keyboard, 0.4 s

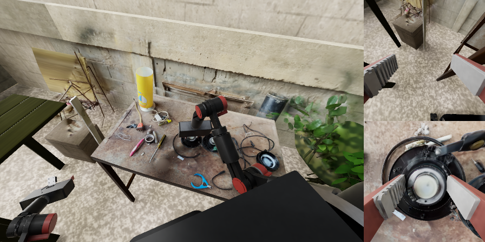R 62 618 460, -3 94 34, 100 0 9, 52. L -559 730 268, -29 66 69, 93 1 38, 70. Base. Head -20 48. Camera 684, 1 74 68, 100 -2 0

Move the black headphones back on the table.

R> d5 r2 w19 x41
